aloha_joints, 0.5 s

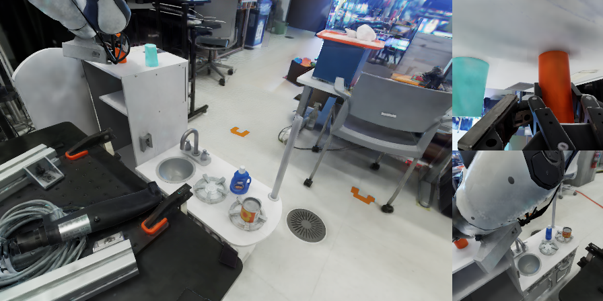R joints 14 45 27 -100 -142 157 130, 591 483 425, 70 40 -59, -50 87 0, 33. Camera 166 -335 675, 64 46 -61, 64 -76 10
[0.241, 0.785, 0.465, -1.751, -2.485, 2.742, 2.271, 0.38]

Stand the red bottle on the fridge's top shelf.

[0.238, 0.762, 0.466, -1.766, -2.473, 2.748, 2.267, 0.00]
